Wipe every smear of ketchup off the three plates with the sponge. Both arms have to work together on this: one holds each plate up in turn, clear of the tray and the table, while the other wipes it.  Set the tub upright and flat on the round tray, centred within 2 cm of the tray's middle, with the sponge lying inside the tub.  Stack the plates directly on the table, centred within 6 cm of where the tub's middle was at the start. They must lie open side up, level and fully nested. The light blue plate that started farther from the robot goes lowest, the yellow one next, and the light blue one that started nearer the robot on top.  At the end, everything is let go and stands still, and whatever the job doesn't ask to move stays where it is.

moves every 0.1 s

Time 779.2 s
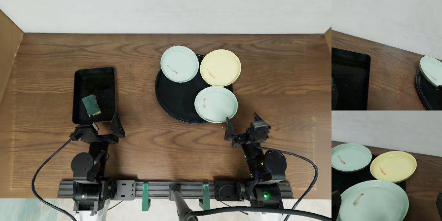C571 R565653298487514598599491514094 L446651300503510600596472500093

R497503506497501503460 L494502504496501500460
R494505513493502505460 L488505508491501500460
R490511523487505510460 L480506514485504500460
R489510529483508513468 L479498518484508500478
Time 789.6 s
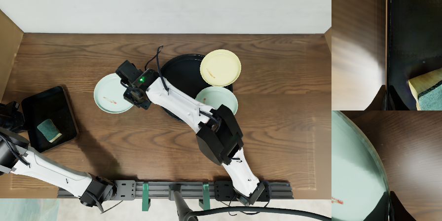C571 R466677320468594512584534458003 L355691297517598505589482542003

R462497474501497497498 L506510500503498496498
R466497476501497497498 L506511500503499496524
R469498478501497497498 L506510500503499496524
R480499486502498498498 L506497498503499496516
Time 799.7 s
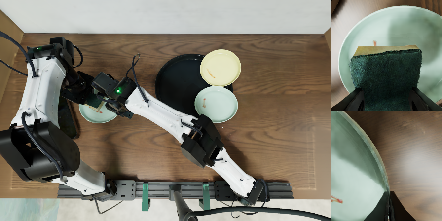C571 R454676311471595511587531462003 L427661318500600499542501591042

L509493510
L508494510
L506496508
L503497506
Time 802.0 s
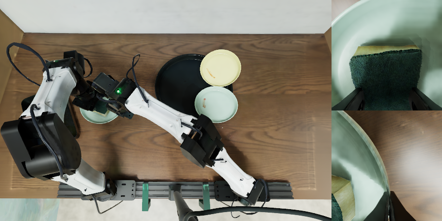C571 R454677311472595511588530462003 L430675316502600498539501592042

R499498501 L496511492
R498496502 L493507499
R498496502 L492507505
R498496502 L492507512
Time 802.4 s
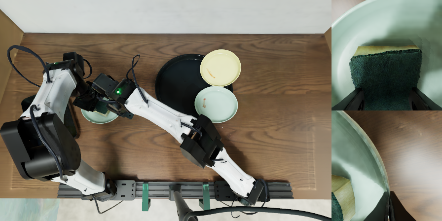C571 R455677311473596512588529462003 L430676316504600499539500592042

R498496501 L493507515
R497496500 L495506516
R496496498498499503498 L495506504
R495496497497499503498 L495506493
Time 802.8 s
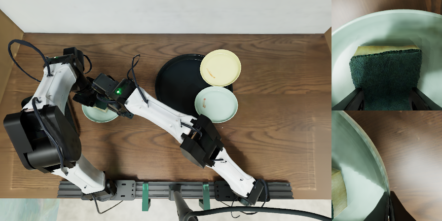C571 R455677312475596514587529461003 L429676321504600499539500592042

R495496497497498503498 L496505484
R495496497497498503498 L497505478
R494495499498499503498 L499503474
R494495501500499503498 L501502472
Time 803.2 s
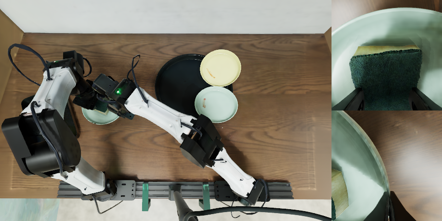C571 R455678310475596511588528462003 L429677318504600499539499592042

R490500506501501504498 L500488484
R487505510502503503498 L498476496
R487508510502504503498 L497473504
R487520511502506501498 L494473518503501501490
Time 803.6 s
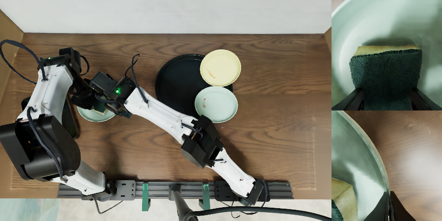C571 R452675312470594514586533461003 L430671316504600498539501592042

R490535508500507498498 L495478518502501502490
R491542507500507496498 L495483518
R493543505499506496498 L494487515
R494537504500505496498 L495490511
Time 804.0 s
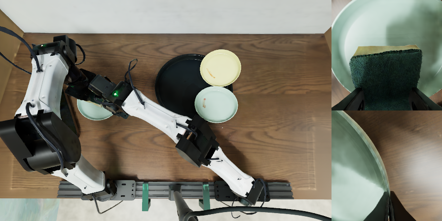C571 R450680314470594517583535457003 L429664322503600499539499592042

R496532504500504497498 L496492509500501502490
R497530503500504497498 L496493507
R499532502499503496498 L497494507
R501536500498503495498 L497495506501501503490
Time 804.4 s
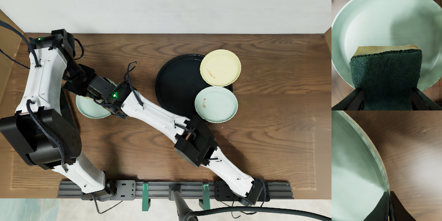C571 R448681315469593520581537455003 L428661325503600499539499592042

R501538500498503494498 L497495506
R502539500498503494498 L497494506
R502536499498502495498 L496495505
R502531500498501495498 L497498503
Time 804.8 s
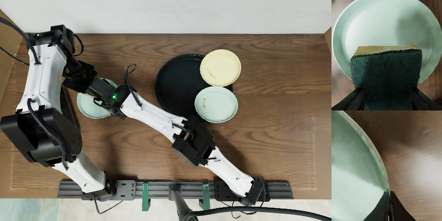C571 R447683316470593521580537453003 L428659327502600501540499592042

R504530498498501495498 L497500501
R505531498498501494498 L498501499
R505531498497501494498 L498501499
R505531497497500494498 L498501499
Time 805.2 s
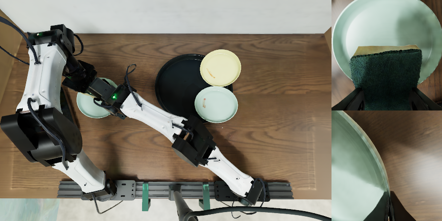C571 R447683316469593522580538453003 L428659328502600501540499592042

R505530497497500494498 L498501499
R505530497497500494498 L498501499
R505531497497500494498 L498501499
R505530497497500494498
R505530497497500494498
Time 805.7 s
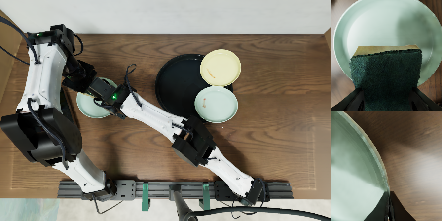C571 R447683316469593522580538453003 L427659328501600500540499592042

R505530497497500494498
R505530497497500494498
R505530497497500494498
R504527497498500495498
R502516499499500497498
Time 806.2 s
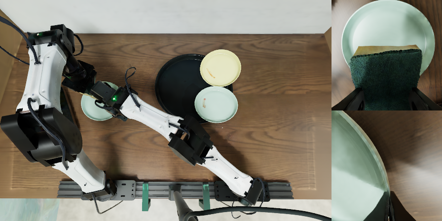C571 R448690315473594520581533452003 L427659328500600500540500592042

R500505500
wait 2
R500504500500500499498
R500508500499500498498
R500511500
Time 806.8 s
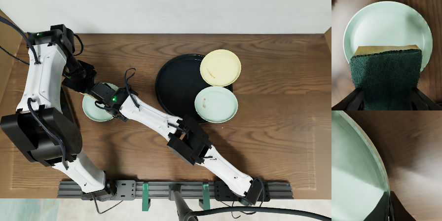C571 R449692315475595519582531452003 L427659328500600500540500592042

R499511501
R498505501
R498504501
R498504501501500500518
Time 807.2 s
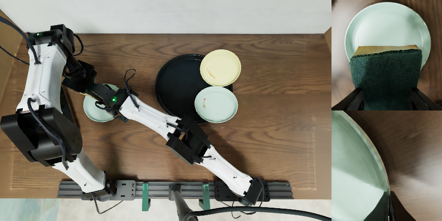C571 R449693315476595519582530452005 L427659328500600500540500592042

R498504501501500500518
R498504501500500500513
R499504501
R499504502
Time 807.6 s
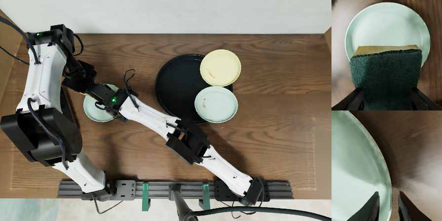C571 R448694315476595519582530452020 L427659328500600500540500592042

R499502501
R500491500
R502480499
R504464497
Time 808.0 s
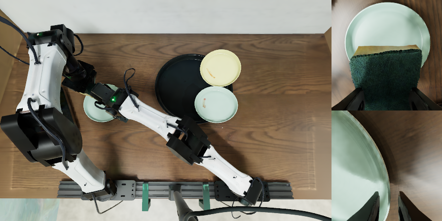C571 R449693314477596518583529452020 L427659328500600500540500592042

R504449496
R513444503503500504500
R519442510505501506500
R527448512505501504500
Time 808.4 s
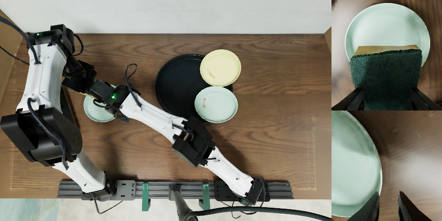C571 R453685312480597517583526451020 L427659328500600500540500592042

R535461517504500503500
R543475523504501501500
R549483523
R536483517
